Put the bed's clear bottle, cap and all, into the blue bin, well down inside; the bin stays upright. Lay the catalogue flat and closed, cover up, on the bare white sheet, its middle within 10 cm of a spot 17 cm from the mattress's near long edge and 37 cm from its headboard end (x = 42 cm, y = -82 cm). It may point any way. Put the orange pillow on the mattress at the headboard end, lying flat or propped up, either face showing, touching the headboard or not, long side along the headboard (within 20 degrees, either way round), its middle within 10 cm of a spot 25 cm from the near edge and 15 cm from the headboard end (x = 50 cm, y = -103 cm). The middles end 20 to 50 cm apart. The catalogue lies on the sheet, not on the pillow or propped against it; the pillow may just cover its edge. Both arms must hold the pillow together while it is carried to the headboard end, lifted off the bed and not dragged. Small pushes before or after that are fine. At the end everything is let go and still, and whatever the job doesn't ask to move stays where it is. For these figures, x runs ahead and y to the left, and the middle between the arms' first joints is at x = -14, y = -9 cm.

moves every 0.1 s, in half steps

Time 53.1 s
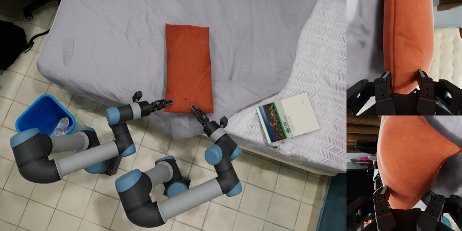C581 R524804305440525576516597480052 L495803312589537527536407511041

R501498496
hold
hold
hold
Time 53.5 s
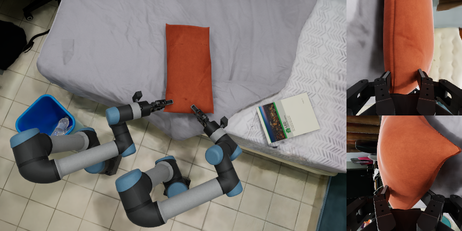C581 R524803304440525576516597481051 L495803312589537527535407511041

R499456498515500500490 L502452499515502500490
R500414500530500497490 L501402498531502499490
R511372501541500498490 L510358499543502498490
R520344504547500497490 L520326498549502498490
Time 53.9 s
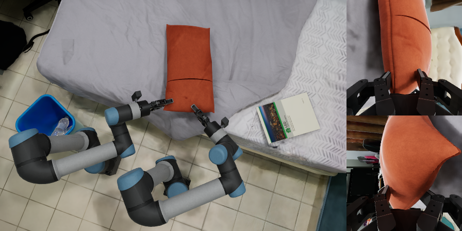C581 R524796304439518578516598490049 L496794312589534531535406501039

R520372504537500497460 L520356496539500499460
R548376507535502498460 L548358498537500497461
R573378508535502498460 L571362500535500498462
R606380506535506498467 L606368504535506498463
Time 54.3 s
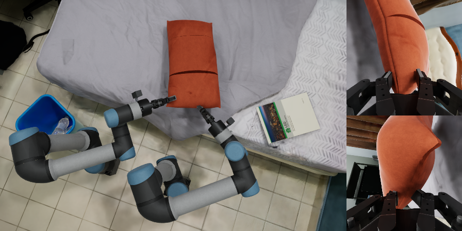C581 R529780305440506580517598506020 L500776312589527536534407486037

R631378505538512495479 L635376506537512499463
R609408501528512496481 L612410504529512500490
R618410496522516496481 L623414505521516500490
R625410492514518498481 L631416505513520500490
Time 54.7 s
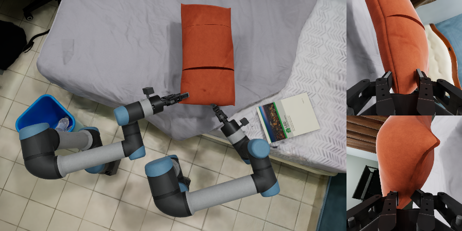C581 R543768305444497583519597517019 L514763313591522535532409473037

R638402488508520498490 L645408505508522500490
R650394485506522498490 L659402503504524501490
R619416486502516499490 L625424500502518501490
R582440488502512499490 L587448499501514502490
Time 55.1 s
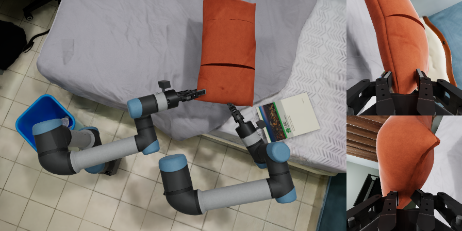C581 R559757304451495587521596518019 L531752314594521528530410468037

R548466492500506500490 L551472497501508502490
R524482495 L527488498
R512490499 L514498498
R506494498 L508502500
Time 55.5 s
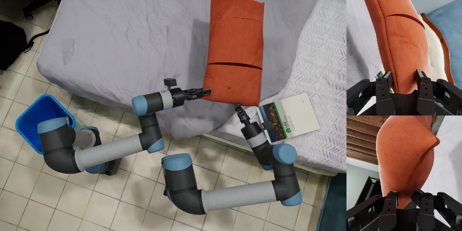C581 R563754304452495588521596517019 L535749314594521526529410468037

R502496499 L506502498
L504504499
L504506499
L504506499
L504506501
L502506501
R538474493500506500490 L544480500501506502490
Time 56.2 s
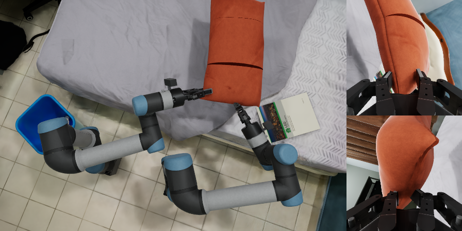C581 R564754303452495588521596517019 L536748314594521526529410467037

R577448486500512500490 L585454498501512502490
R585452485500512500490 L593458496501512502490
R581466484502512499490 L588472495501512502490
R567486486502510499490 L574492495501510502490
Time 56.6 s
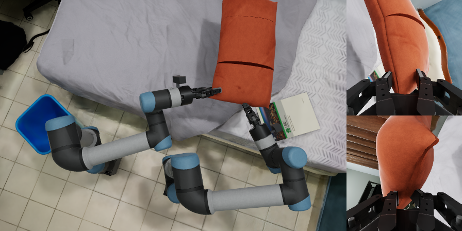C581 R572749302457494590522596516019 L545743313595521521527410466037

R555502488502508499490 L563508494501508502490
R549510490500506500490 L555516496501508502490
R547516488499506498490 L553520495501508502490
R545516489 L551522495500508500490
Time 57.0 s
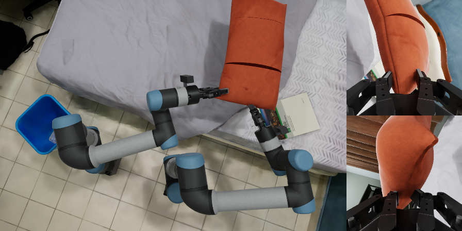C581 R579749300459494591522596516019 L552744313596521518526410465037

R543516489499506498490 L549522496500506500490
R543516489 L548522494500506500490
R543518489500506500490 L548522494501506502490
R542518488500506500490 L548522494501506502490
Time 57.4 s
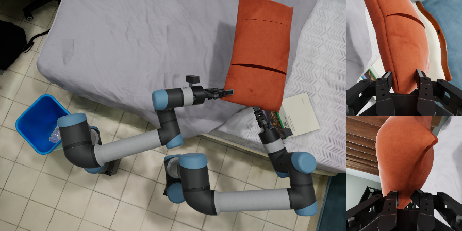C581 R584751299461495592523596515019 L557746312597521516525410465037

R542518488500506500490 L550524493501506502490
R544518487500506500490 L550524493501506502490
R544518487501506498490 L550524492501506502490
R544518487501506498490 L550524492501506502490
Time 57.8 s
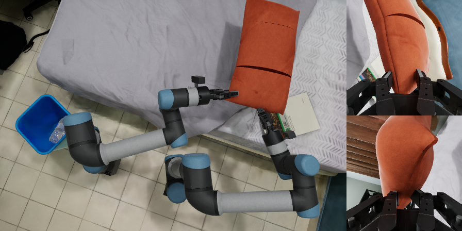C581 R589754297464494593523596515019 L563748311597521514524410464037

R542518488 L548522492501506502490
R542518488499506498490 L548522492501506502490
R542518486 L548522492501506502490
R542518486499506498490 L549522490500506500490
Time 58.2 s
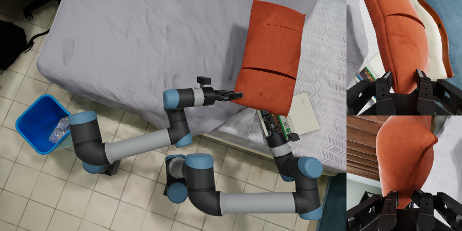C581 R594756296466494594523596514018 L568750310597521511524410463037

R541518484 L549522490500508500490
R541518484501506498490 L549522490500508500490
R541518484 L549522490501508502490
R541518484500506500490 L549522490501506502490
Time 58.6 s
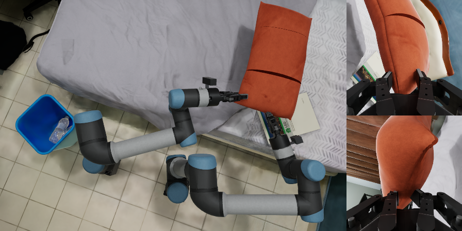C581 R599758294469494595524596514018 L574753309597521508523410463037

R540516486 L547522490
R539516484500506500490 L547522488501506502490
R541516484 L547522488
R540516482499506498490 L548522486500506500490
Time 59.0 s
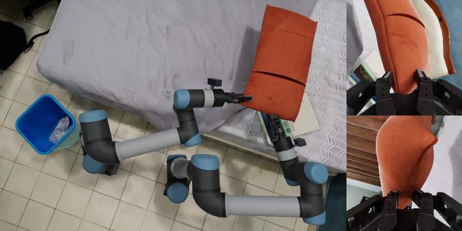C581 R604760292471494596524596513018 L579755308598521506522410462037

R540518482 L548522486500506500490
R540518482501506498490 L548524486500506500490
R540518482 L548524486501506502490
R540518482501506498490 L548522486501506502490
